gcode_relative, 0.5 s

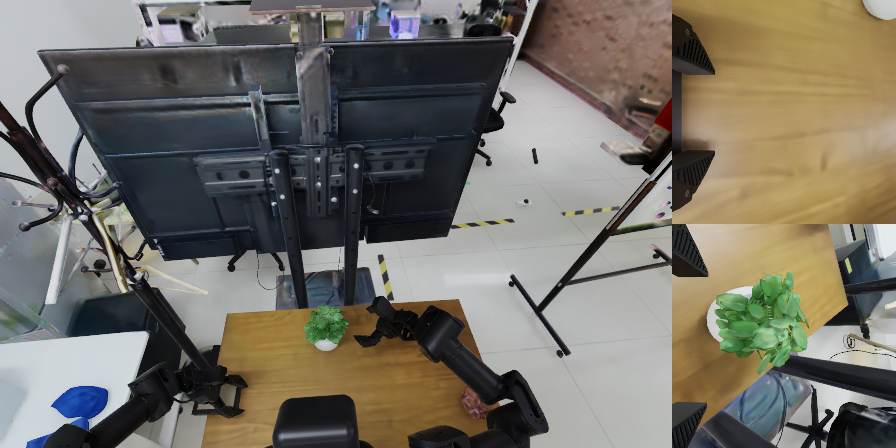R 470 -150 184, 38 60 -70, 87 -50 4, 108. L 301 275 16, -2 -59 -81, -100 3 0, 72. Camera -70 -36 1243, 70 -4 -71, -6 -100 0

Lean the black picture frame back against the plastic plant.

T1 G91 G1 X-0.7 Y-14.1 Z1.5
T2 G91 G1 X0.0 Y0.0 Z0.0 A0.0 B0.0 C0.0 S71.8
